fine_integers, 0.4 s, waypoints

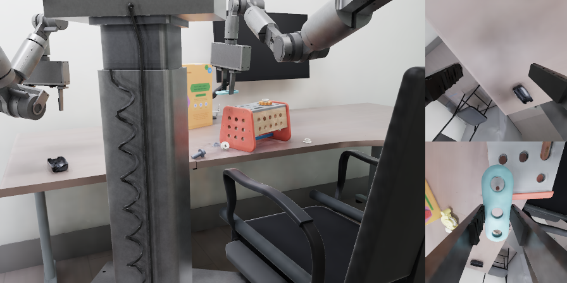R 560 -96 222, 6 7 -100, -63 -77 -10, 33. L 411 549 170, -2 2 -100, 4 -100 -2, 96. Camera -810 -273 369, 96 16 -24, 17 -99 -1
55971,-9610,22222,-28717,10244,-549,3295,41096,54937,17010,-31185,-635,311,9588

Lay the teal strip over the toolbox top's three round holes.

63297,-16127,19935,-28466,9175,-820,2746,41096,54937,17010,-31185,-635,311,9588
